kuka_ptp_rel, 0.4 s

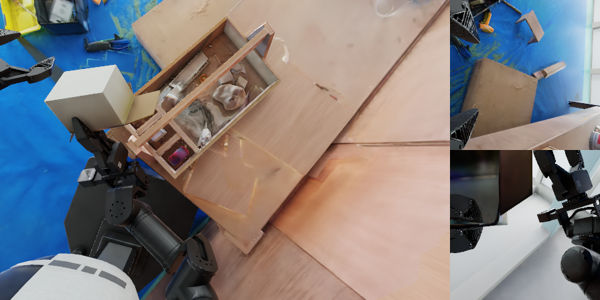R joints -17 -4 81 -60 71 44 -70, 333 145 255, 50 56 66, -71 -17 68, 4. L joints 8 8 19 -116 -13 48 -42, 480 340 135, 78 -21 -59, -26 -97 0, 92. Camera 349 -82 859, 6 -18 -98, 34 -92 19

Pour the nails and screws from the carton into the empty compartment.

R: PTP_REL {A1 1.64, A2 -1.09, A3 -0.10, A4 -11.30, A5 0.53, A6 4.89, A7 12.51}
R: GRIP(0.4)
